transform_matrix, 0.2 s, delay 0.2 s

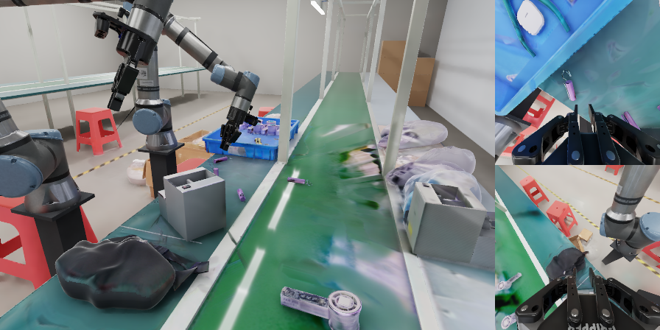R 330 -350 349, -21 -44 -87, -74 65 -15, 31. L 363 222 77, -27 -33 -90, 76 -65 1, 26. Camera 835 -917 477, -29 89 -36, 95 31 1
right matrix: -0.633 -0.744 -0.214 0.330 -0.617 0.652 -0.441 -0.350 0.468 -0.147 -0.871 0.349; gripper: 0.031
left matrix: 0.590 0.759 -0.275 0.363 0.682 -0.651 -0.332 0.222 -0.431 0.009 -0.902 0.077; gripper: 0.026

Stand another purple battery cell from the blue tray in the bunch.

right matrix: -0.633 -0.744 -0.216 0.330 -0.616 0.652 -0.442 -0.350 0.469 -0.147 -0.871 0.349; gripper: 0.032
left matrix: 0.415 0.837 -0.356 0.344 0.801 -0.522 -0.294 0.249 -0.432 -0.162 -0.887 0.067
